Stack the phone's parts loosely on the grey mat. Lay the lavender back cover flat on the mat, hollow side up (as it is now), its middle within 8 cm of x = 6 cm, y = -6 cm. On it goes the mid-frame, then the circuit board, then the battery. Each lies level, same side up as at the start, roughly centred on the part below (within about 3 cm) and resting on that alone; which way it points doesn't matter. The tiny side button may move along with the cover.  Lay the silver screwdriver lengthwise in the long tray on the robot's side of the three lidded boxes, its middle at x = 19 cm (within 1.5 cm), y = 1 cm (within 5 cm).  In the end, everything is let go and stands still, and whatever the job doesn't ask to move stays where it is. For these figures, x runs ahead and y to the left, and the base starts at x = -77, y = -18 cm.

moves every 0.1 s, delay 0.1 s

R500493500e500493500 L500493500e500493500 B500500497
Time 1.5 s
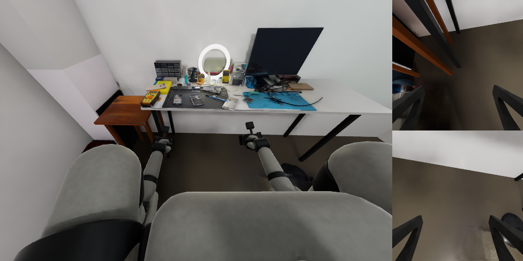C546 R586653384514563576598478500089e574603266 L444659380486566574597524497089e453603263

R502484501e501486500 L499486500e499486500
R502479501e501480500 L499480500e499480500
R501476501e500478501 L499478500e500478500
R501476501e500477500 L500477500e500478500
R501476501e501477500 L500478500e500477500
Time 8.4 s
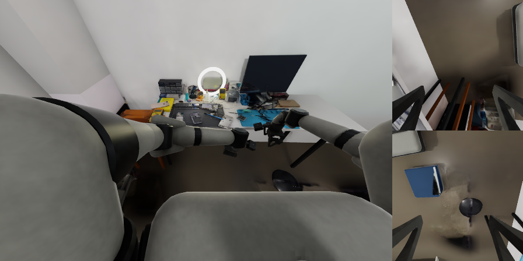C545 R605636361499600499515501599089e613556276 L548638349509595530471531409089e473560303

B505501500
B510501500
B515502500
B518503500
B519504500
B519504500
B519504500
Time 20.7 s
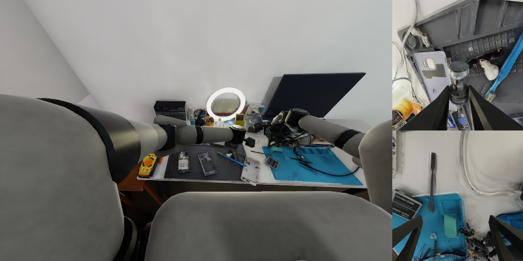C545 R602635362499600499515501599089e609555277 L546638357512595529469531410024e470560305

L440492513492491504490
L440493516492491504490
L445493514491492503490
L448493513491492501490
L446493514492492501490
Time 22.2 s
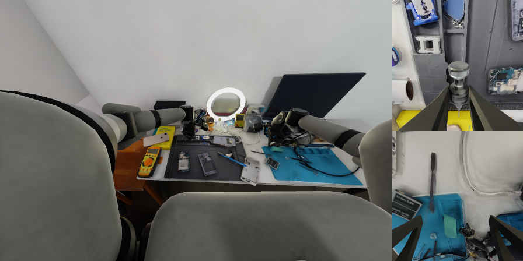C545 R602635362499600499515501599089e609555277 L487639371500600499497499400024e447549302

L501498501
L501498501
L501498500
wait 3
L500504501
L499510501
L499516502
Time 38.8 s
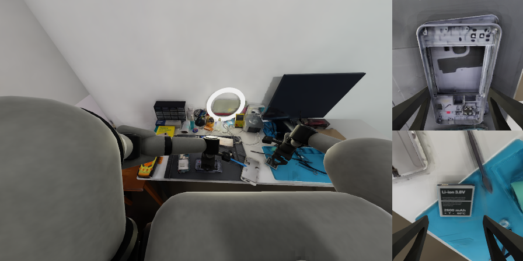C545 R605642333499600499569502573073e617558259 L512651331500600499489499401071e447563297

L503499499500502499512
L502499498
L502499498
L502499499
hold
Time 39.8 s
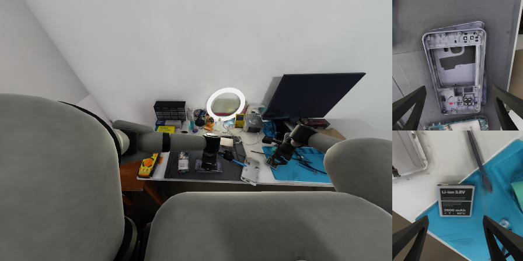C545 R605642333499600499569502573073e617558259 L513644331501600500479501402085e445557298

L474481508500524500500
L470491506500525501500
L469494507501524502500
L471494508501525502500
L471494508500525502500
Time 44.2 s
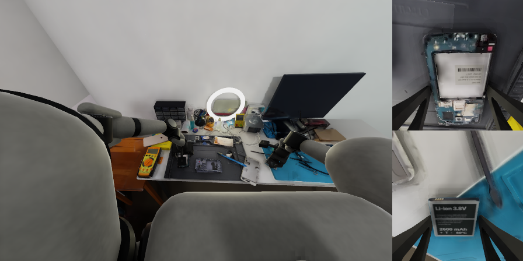C545 R605652334500600499569501572059e615565260 L477653345500600500400500492071e437545296

R499499500500500500491 L500499500500500500491
R499498500500500500491 L499499500500500500491
R498498500500500501491 L499499500500500500491
R499490500 L500490500
R500483500 L500481500
R497468500500497500490 L502467499500495500490
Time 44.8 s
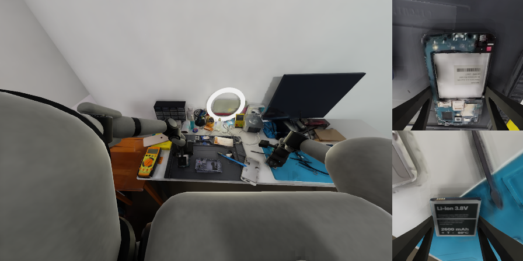C545 R605652334499600499569502572056e615565260 L478652345500600500400500493067e437545296

R497458499500495499490 L502458498500490501490
R487461500501486499490 L508467495500481502490
R480472499501478499490 L512480493500475502490
R472487495500473500490 L516493487499473501490
R473495494500473499490 L516499485499473501490
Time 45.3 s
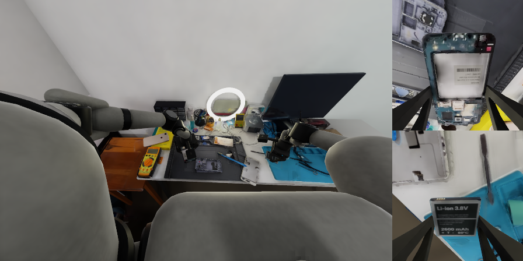C545 R597636334498600500550502586056e619552259 L485637344502600502406502465067e432536293

R474497495500473499490 L516500487498472501490
R473496496500473499490 L518502485497472501490
R477496497500477499490 L519502485498473501490
R479497497500480499490 L522501483498474500490
R486497498500486499490e498492504 L524501482498474500490
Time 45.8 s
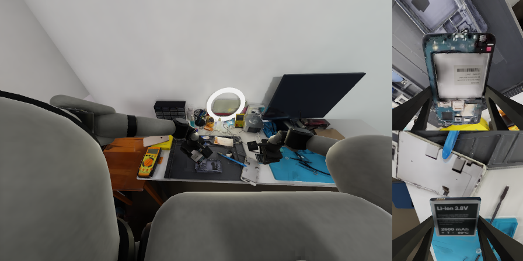C545 R584636331498600499511502599056e619550259 L493636341500600503432502427067e432538292

R489497499500491500490e498490505 L523501485498473500490
R497495505502496499490 L524501485498474499490
R503494509503499499490 L526499488499474499490
R502497504 L523499489499477499490
R501498501 L522499489499480499490
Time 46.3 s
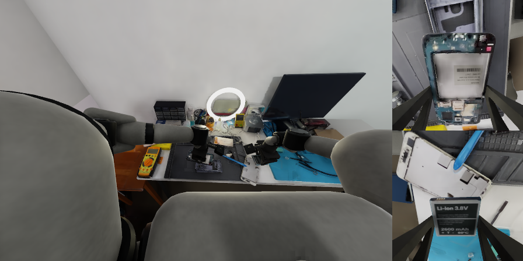C545 R580636330499600498496502600056e618548260 L504637334499600501479501402067e438549296

R501498502 L516499491499486499490
R501498501 L512500493499491499490
R501498501e499493503 L506499495499495499490
R501498501e499493503 L503499497
R500497501 L501498498
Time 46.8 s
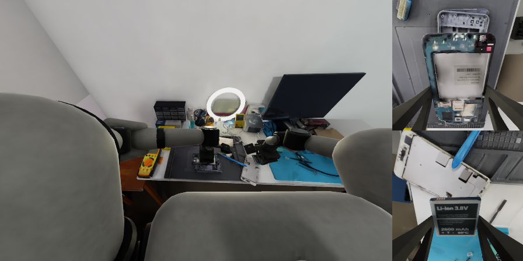C545 R580636330500600498496502600056e618547260 L509637331500600501498501400067e443557297

R499498501
L500498499
hold
hold
hold
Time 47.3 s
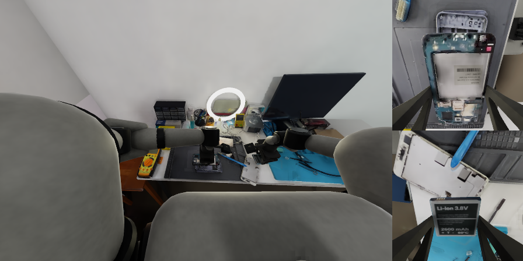C545 R580636331500600499496501600056e618546261 L509637331500600500498500400067e443557297

hold
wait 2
L503503500
L505507500
L508513500
L509517500
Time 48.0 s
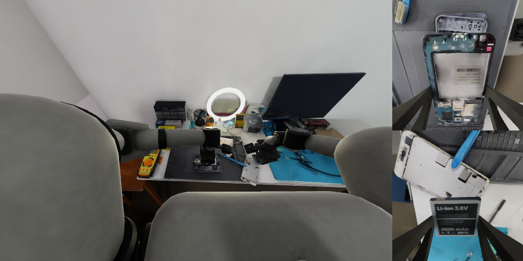C545 R580636331500600499496501600056e618546261 L511638331501600500498500400067e444558298

L510518500
L510518500500500500490
L507516500
Re498492503 L505513499
Re498491504 L502509500
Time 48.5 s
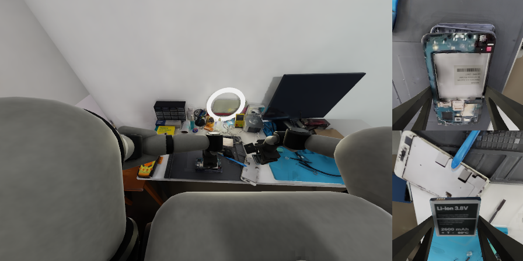C545 R580636330499600498496502600056e618546261 L513647331500600499500499400067e448564297

R501496503 L501507501
R501496505 L502505501
L502503501
R499500498 L503501501501501500517
L502501501501501500517
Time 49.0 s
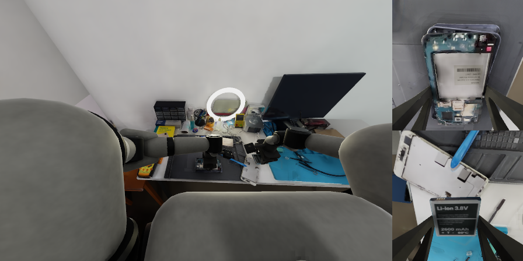C545 R580635331499600499496501600056e618544262 L513649331500600499501499400069e449566297

L501501501501501500513
hold
hold
hold
hold
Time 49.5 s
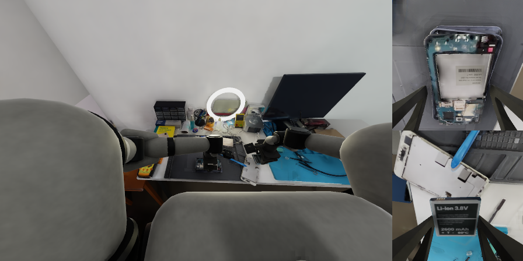C545 R580636331500600499496501600056e618544262 L514649331500600500500500400082e449566297

L500491500
L500482500
R492500500 L494469499
R484500500 L484462499e484467504
R470500500 L464470500e471464496
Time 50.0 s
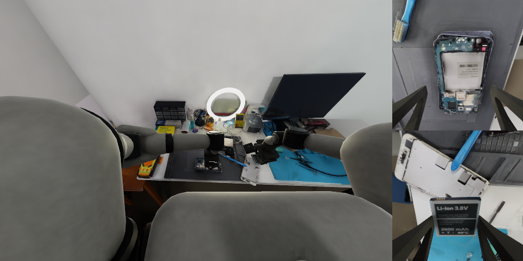C545 R579636331499600499496501600056e618544262 L515643332502600502498502400082e448563298

R460498500e490515515 L450480503
R449497501e486518521 L440492500
R448495505 L440495498
R449495508 L442495498
R447497504 L443495497
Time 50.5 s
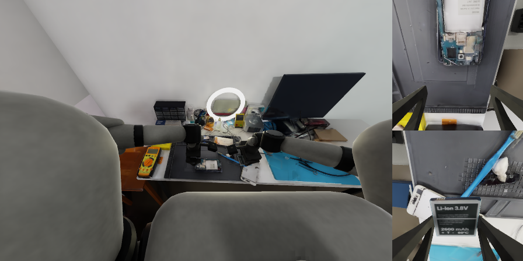C545 R557637330499600498496502600056e611555271 L491634332501600502499502400082e430547290

R447499502 L442495497
R447497505501501500490 L443495497
R447496505 L443494496
R446496504 L444494496
R452496504 L449494498
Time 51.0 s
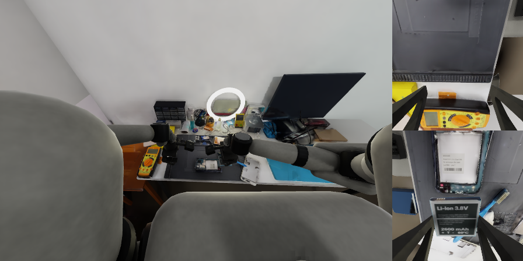C545 R532638330500600497497503600056e597565284 L465633332501600501498501400082e417536277

R458496503 L455495499
R471497503 L468494500
R479497502 L477494500
R491497502e492496506 L489496499
R499498501e498495504 L495497500
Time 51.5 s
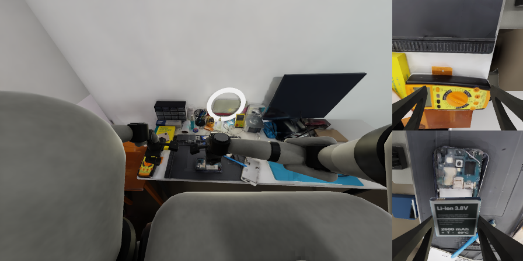C545 R516637331499600498496502600056e585568292 L449632331501600500499500400082e413530269

R501498501 L499497500
L499497500
L500497500
L500497500
L499497501
L499497501
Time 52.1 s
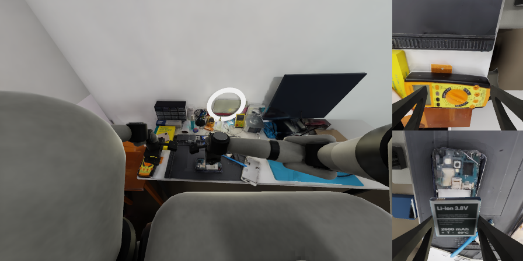C545 R516637331500600499497501600056e584568293 L449632331500600500499500400082e413529269

L499498500
hold
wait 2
R498504500
R495509500
R492514500
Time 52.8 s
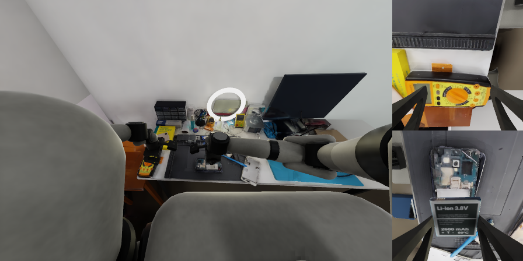C545 R516637332500600499497501600056e584568293 L448631331500600500499500400082e413529269

R490517499
R493516499
R495513500
R497509502
R497506502
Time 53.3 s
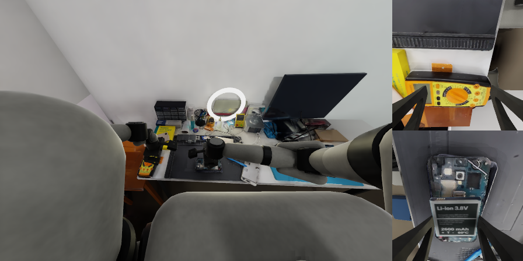C545 R514646330500600497498503600056e581573291 L448631331500600500499500400082e413529269

R498502504
R498500505
R499500504501499500515
R499500503501499500515
R500500502501499500511
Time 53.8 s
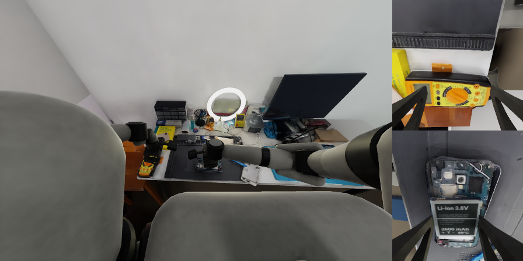C545 R514648330500600498497502600058e580574291 L448631331500600500499500400082e413529269

R500500502
R500499502
hold
hold
R500492501
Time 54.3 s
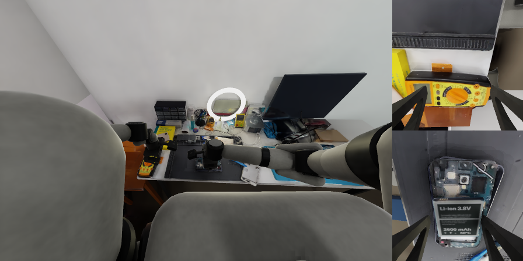C545 R513648331500600498496502600069e580574291 L448631331500600500499500400082e413529269

R500484501
R503471500
R506460501
R521461501
R532465499
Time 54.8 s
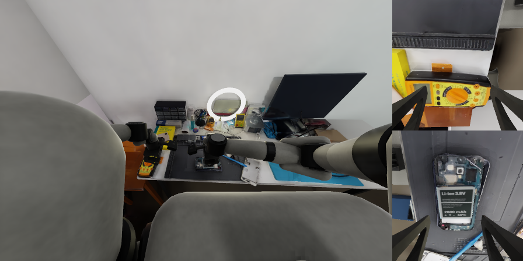C545 R514639332499600500496500600069e582569293 L448631331500600500499500400082e413529269

R538475498
R535480500
R525487498
R517491498
R507493498
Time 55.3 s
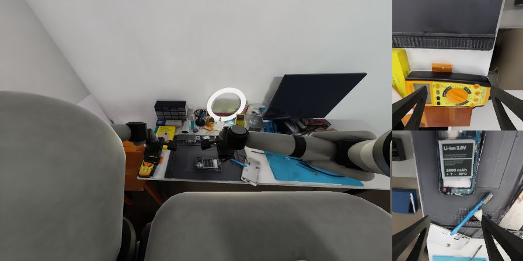C545 R530628332500600500496500600069e595559288 L448631331500600500499500400082e413529269

R501495497e503491500
R498496497
R500495501
R499497499
R499497499
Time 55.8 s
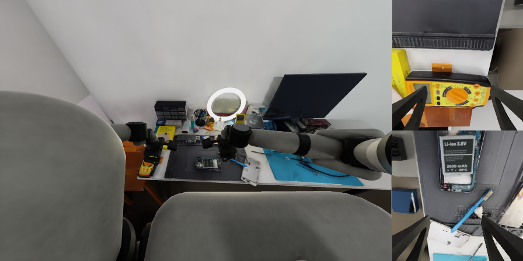C545 R531627332500600499496501600069e597557288 L448631331500600500499500400082e413529269

R500498499
R500499498
hold
hold
hold
hold
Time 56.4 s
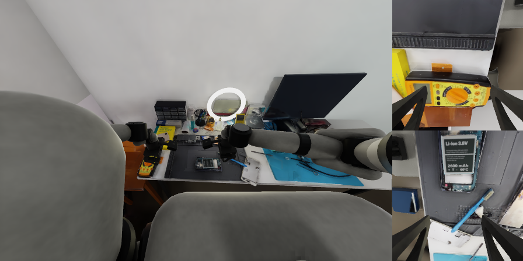C545 R531627331500600499496501600069e597557288 L448631331500600500499500400082e413529269

hold
hold
hold
hold
hold
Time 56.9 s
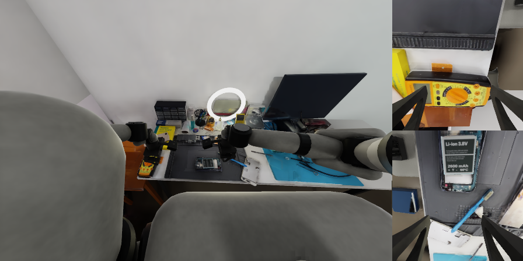C545 R531627331500600499496501600069e597557288 L448631331500600500499500400082e413529269

hold
hold
hold
hold
hold
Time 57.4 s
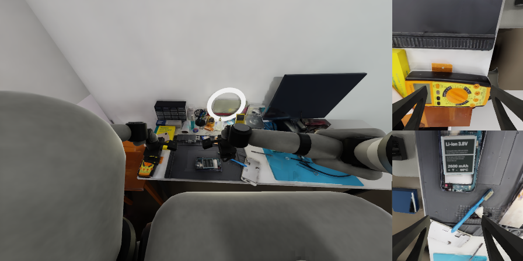C545 R530627331500600499496501600069e597557288 L448631331500600500499500400082e413529269

done
